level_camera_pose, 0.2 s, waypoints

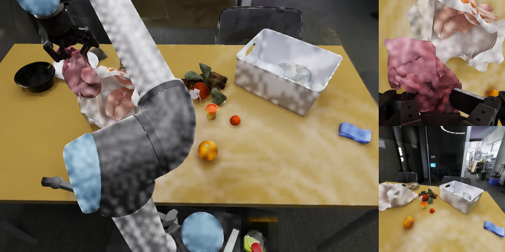R -330 480 635, 13 99 5, 91 -14 38, 23. Camera 852, 0 78 62, 100 1 0
R417620409513599505591486538023

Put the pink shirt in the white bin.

R418620411513599505592486537000
